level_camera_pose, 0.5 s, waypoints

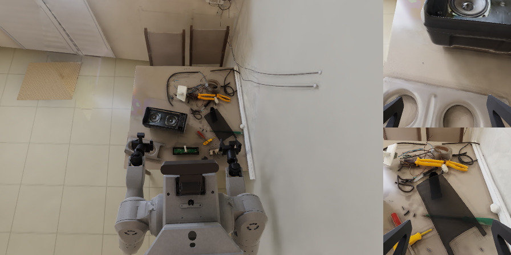R 252 1201 329, -2 37 93, 100 -1 3, 89. L -299 1271 343, 0 71 71, 100 3 -3, 89. Camera 1413, 1 95 33, 100 -1 0
R563800332498537593600499503089 L425818336500571571600503497089

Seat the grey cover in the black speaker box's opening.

R563797322497538592600500503089 L420824333505586551599502488089
